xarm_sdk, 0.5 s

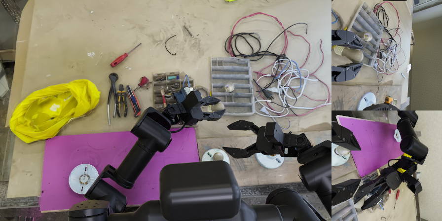R 299 -177 189, 30 77 -57, 93 -36 1, 76. L 447 -181 132, 31 -83 -47, -95 -32 -5, 38. Camera -2 58 1188, 39 -2 -92, -8 -100 -1
right.set_servo_cartesian([299.3, -177.2, 189.4, 179.0, -55.5, 69.7])
right.set_gripper_position(595)
left.set_servo_cartesian([446.6, -180.5, 132.2, -174.0, -61.5, -76.5])
left.set_gripper_position(301)

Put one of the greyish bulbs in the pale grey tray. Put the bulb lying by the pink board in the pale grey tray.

right.set_servo_cartesian([269.3, -173.0, 159.2, 179.9, -55.5, 72.4])
right.set_gripper_position(597)
left.set_servo_cartesian([466.0, -215.6, 129.5, -176.2, -64.9, -71.1])
left.set_gripper_position(0)
